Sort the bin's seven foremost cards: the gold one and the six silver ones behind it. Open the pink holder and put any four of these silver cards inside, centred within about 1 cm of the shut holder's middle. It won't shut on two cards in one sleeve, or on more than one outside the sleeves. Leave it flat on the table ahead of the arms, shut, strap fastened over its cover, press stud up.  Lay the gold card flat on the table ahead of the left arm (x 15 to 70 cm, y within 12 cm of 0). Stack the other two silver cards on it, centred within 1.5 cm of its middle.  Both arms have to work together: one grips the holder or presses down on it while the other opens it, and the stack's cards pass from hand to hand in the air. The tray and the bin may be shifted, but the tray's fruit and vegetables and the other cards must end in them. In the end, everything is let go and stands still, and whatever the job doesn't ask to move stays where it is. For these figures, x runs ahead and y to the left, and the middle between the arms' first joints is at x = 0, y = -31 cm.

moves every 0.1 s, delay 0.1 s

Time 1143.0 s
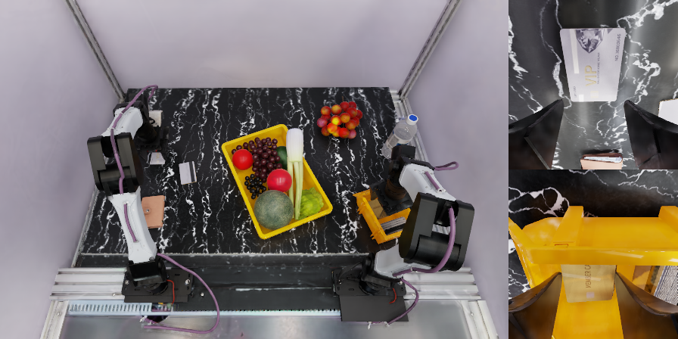C560 R600731351523597507531500405055 L410735401500599517600500500065

R500505500
R500505500
R500505499
R500505499
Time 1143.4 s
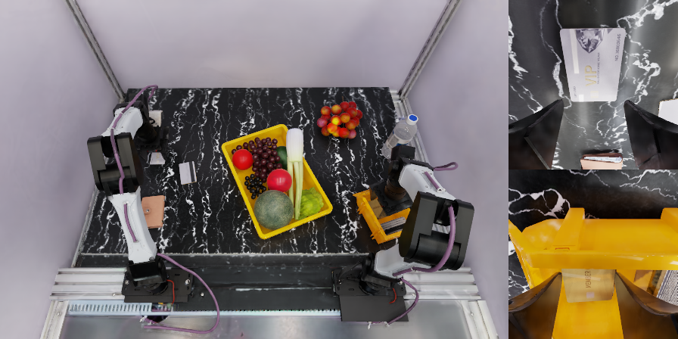C560 R600732351523597508531500405055 L410735401500599517600500500065

R500504499
R500502499
hold
hold
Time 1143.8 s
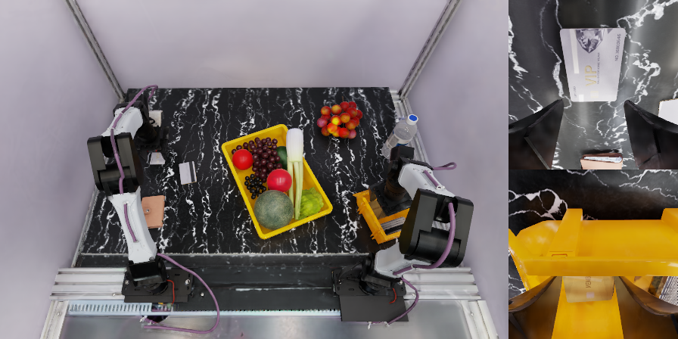C560 R600733351523597506531498405055 L410735401500599517600500500065

hold
R500500500500500499507
hold
hold
hold
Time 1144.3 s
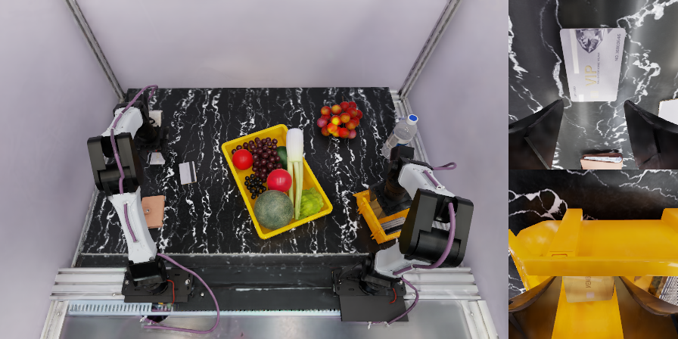C560 R600733351523597506531498405056 L410735401500599517600500500065

hold
R501500500500500499514
hold
R501500500500500500496
R501500500500500500489
